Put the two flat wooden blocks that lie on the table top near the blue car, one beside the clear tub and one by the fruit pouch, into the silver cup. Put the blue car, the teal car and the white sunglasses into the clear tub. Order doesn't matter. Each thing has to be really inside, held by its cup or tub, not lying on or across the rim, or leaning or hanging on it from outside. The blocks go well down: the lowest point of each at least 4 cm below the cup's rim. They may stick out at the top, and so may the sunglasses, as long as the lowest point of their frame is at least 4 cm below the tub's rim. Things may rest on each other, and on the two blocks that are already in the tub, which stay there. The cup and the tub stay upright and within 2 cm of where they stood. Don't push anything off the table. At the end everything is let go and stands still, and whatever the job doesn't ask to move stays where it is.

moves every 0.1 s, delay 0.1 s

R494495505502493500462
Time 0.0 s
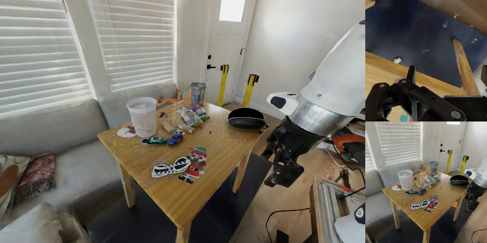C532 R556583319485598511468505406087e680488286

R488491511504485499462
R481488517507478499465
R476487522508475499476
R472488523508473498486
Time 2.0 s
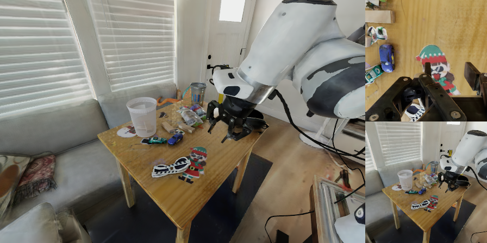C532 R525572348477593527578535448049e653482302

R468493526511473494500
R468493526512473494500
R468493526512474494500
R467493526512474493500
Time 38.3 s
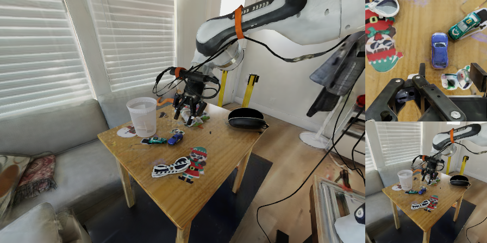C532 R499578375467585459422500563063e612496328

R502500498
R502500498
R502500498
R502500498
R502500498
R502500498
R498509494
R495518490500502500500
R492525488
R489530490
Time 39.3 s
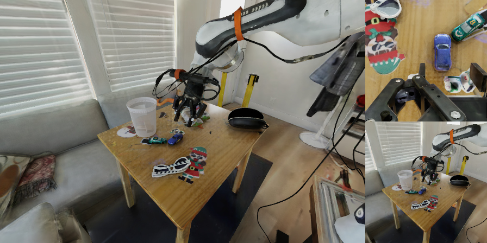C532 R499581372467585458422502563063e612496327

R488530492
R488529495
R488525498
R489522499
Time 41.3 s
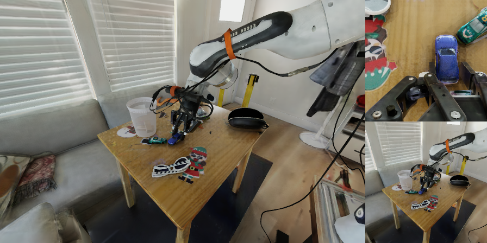C532 R495592369466585459424500565030e609498327

R500498500500500500469
R500499500500500500470
R500499500500500500470
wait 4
R500487499
R500474499
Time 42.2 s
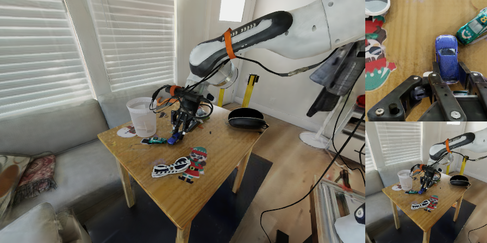C532 R495592369466585460424500565030e609498327

R501464500506495502490
R503457499512490503490
R505456499518486504490
R504457498520483504490
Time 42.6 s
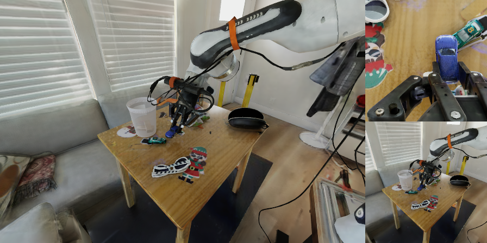C532 R493581370464586465420491559030e611496325

R501460499522482504490
R498462502523482504490
R495464505524482503490
R493465506524482503490
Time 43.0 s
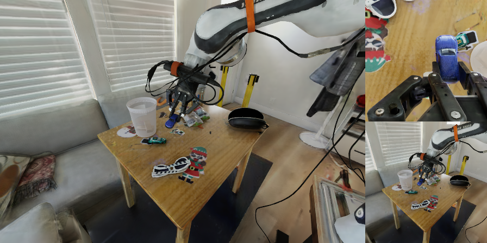C532 R491568370465591477412476541030e615492322

R490466508524482502490
R487467509523481501490
R484468511523481501490
R481469513523481500490
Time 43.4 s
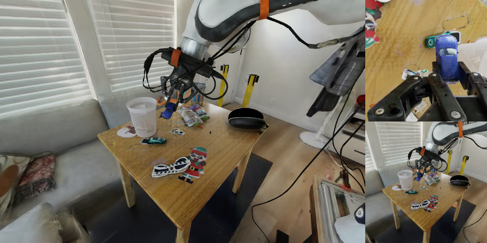C532 R488557372465593491407467518030e616491319

R478471514524481499490
R475473516524481498490
R470477517524481497490
R467480518524481496490
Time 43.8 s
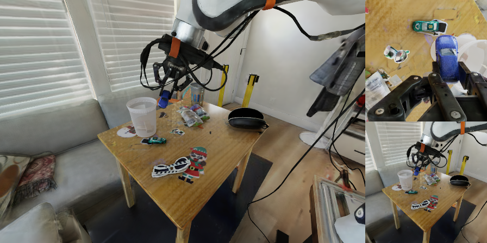C532 R482547374464593505407465493030e614493319

R465483519523481495490
R464484519523481494490
R463487520523482493490
R462489521523482492490
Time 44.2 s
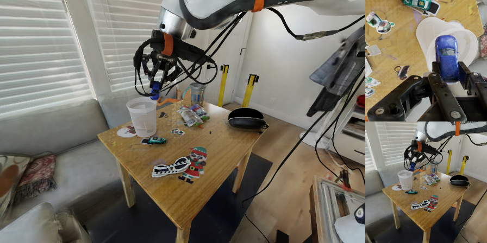C532 R473541379464591519410471469030e607497319

R471494516518487493490
R472499515517488493490
R475501514516489493490
R476501514515490493490
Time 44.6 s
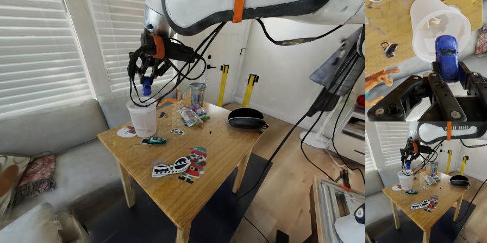C532 R465540382465589529414481453030e599503321

R481501511513492494490
R485505509512493494490
R489507508511494494490
R492508506510495494490
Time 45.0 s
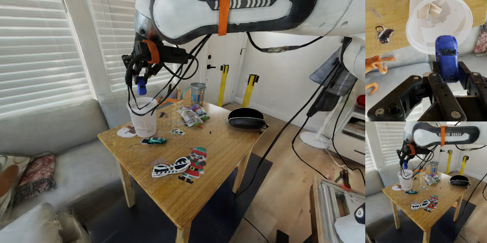C532 R460541385465587534417488446030e594508322

R493508506510495495490
R493508505510495495490
R493507505510495495490
R492506505509495496490
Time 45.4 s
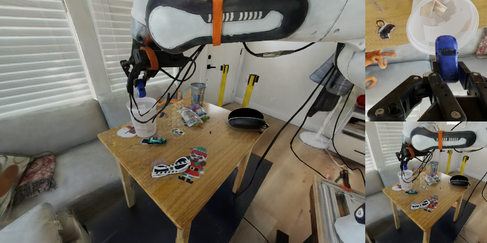C532 R459543385467587537419494442030e592510321

R493503505508496497490
R494501505507497498490
R495500505506498499490
R496499504505498499490
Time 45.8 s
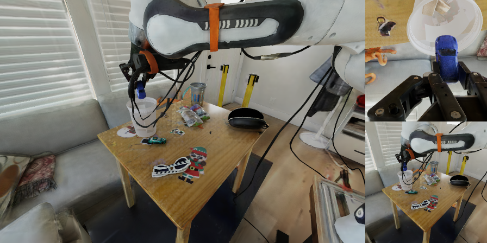C532 R458544386468586539420497440030e592511321

R496499503505498499490
R496500503505498499490
R496500502504499499490
R497501501
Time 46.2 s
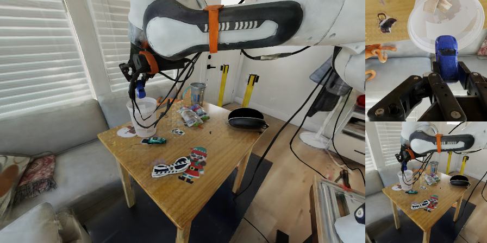C532 R458544386468585541420499439030e591511321

R498500501
hold
hold
hold
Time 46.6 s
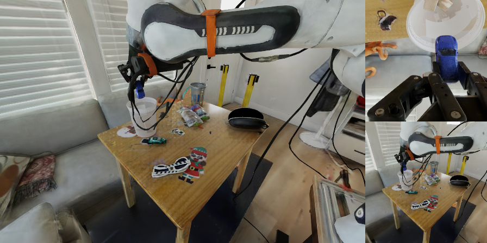C532 R457544386468585542421500439030e590512321

hold
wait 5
R501513500
R501524499
R501534499
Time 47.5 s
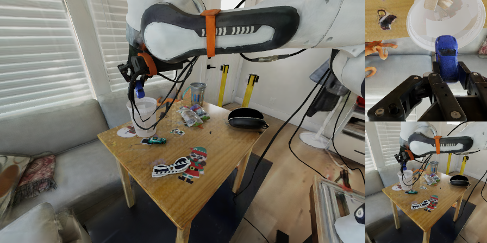C532 R457546387468585542421501439030e590512321

R501539499
R502538499
R503535498
R504531497
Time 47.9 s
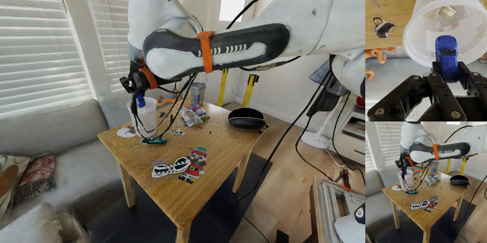C532 R456557387469585542421501438030e590512321

R504528497
R505524496
R505521496
R505513496500502502514
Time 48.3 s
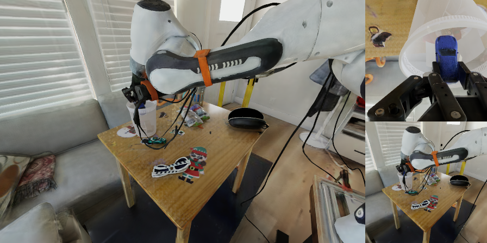C532 R456565387469585542421501438030e590512321

R505507496500502502508
R505502496500502502508
R505500496
R506500497
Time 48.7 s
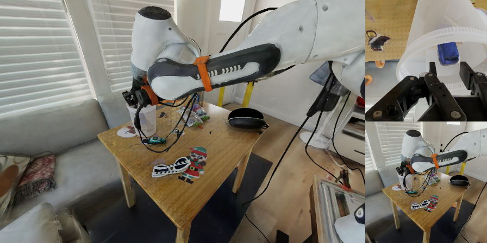C532 R456566387468585542421501438038e590512320

R507501496
R507501497
R506501498
R504501499
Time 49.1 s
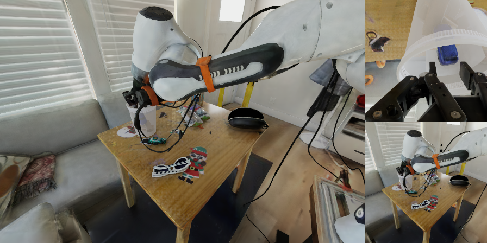C532 R457566386468585542420500440038e591511320

R502501500
hold
R498490500
R498479500
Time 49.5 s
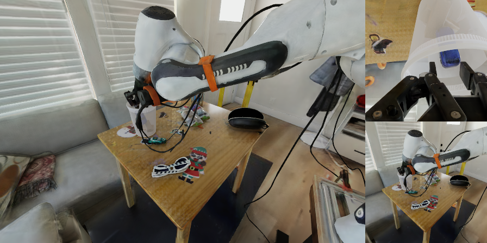C532 R458566386468585542420500440038e593509320

R498469500499502502500
R499463500497504503500
R502466498493510506500
R504470496489514509500
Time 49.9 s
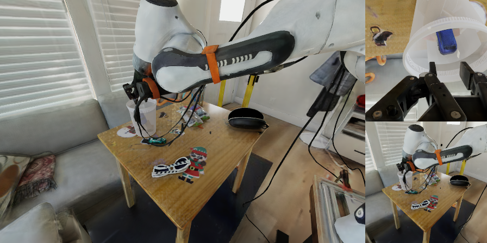C532 R458557386465583543418496442038e594507319

R507477493485517512521
R510482490484518513521
R515487487483519513517
R517490485483519514508
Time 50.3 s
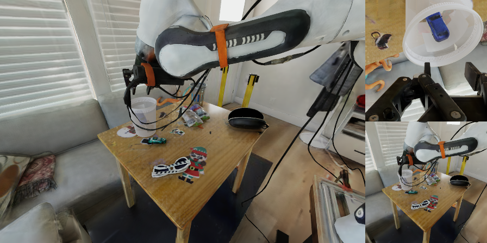C532 R460550385462584540411479459059e598504318

R519493482482519514500
R521495481482518514500
R522497480481518514500
R523499480481518514500
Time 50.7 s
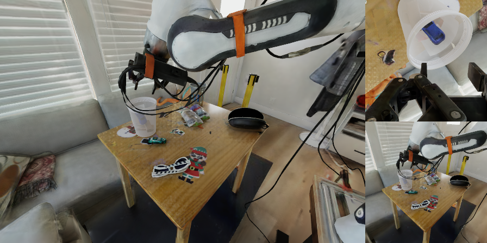C532 R465547382457583535410461482059e605498317

R523501479481518514500
R523503479481518513500
R522505479481518513500
R521506480481519513500
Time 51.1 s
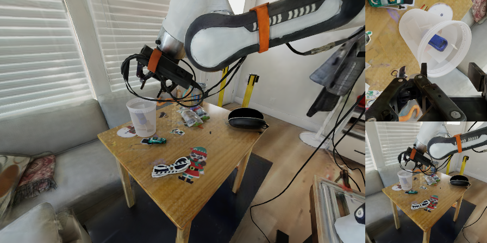C532 R471548377452583530415448506059e613492315

R520507481480519513500
R520508482480518513500
R518509484480518513500
R517509485480518512500
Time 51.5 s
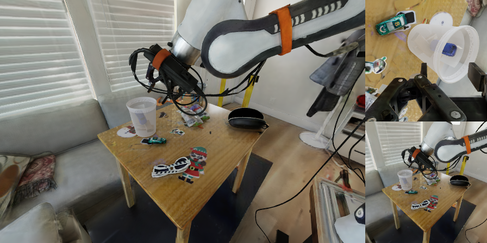C532 R477552373447581525425442531059e620489313

R516511486480518512500
R514511486480518512500
R512512487479518512500
R511513488479518511500
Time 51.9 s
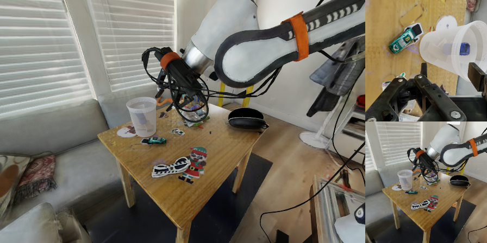C532 R483557369442579520440442555059e625486312

R509513490479518511500
R507513491479518511500
R504513491478518511500
R503513491478518511500
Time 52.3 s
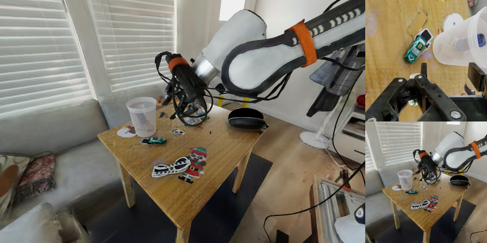C532 R487564367438577515457451576059e628486312

R501514493478517510500
R499514494478517510500
R497514496479517510500
R496514498479516510500
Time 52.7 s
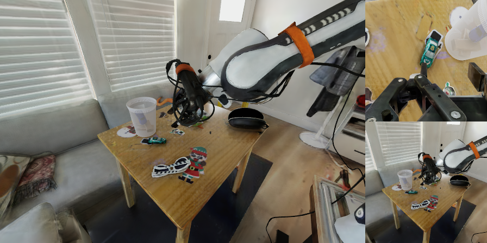C532 R490570364433574510477467591059e628485311

R493514500480514509500
R491512502483512507500
R488510504486510506500
R486505504491507505500
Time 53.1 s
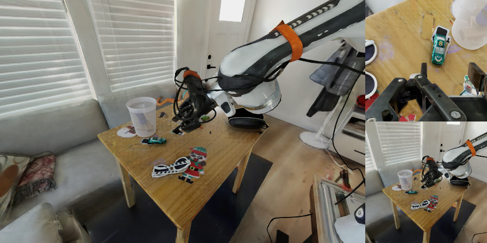C532 R492576363430571506492484598059e627486311

R484503503492505505500
R483502503492505505500
R483503504491505505500
R482503504491505506500
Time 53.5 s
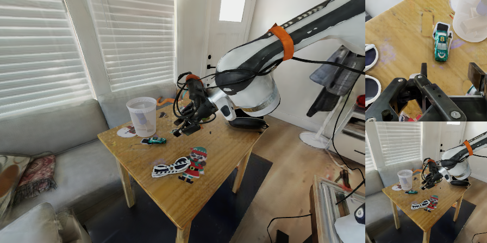C532 R493579363429570505499492600059e626486311

R482504504491505506500
R480500504493503505500
R479496504496501504500
R478493504498500504500
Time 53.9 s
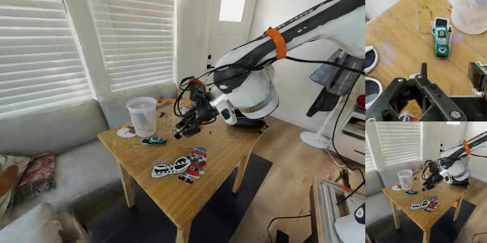C532 R494582363428570504504498600059e626486311

R478492503498499504500
R478492503498499504500
R478492504498499504500
R479492504498499504500
